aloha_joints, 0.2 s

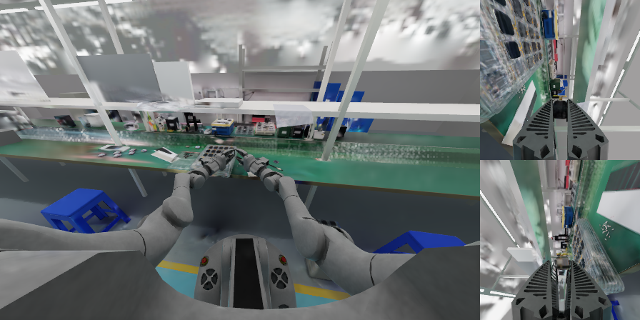R joints -59 13 12 -60 67 -36 9, 534 34 173, 84 54 -1, 0 -2 -100, 49. L joints 48 -12 -38 -51 -43 51 -20, 558 68 167, 84 -54 -1, 1 -2 100, 33. Base. Camera -239 23 593, 86 -1 -52, -1 -100 -1
[0.834, -0.205, -0.665, -0.887, -0.749, 0.888, -0.343, 0.27, -1.031, 0.233, 0.211, -1.045, 1.165, -0.628, 0.152, 0.41, 0.000, 0.000, 0.000]

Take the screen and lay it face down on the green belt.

[0.835, -0.217, -0.666, -0.888, -0.750, 0.880, -0.341, 0.23, -1.007, 0.220, 0.208, -0.987, 1.167, -0.616, 0.183, 0.42, 0.000, 0.000, -0.001]
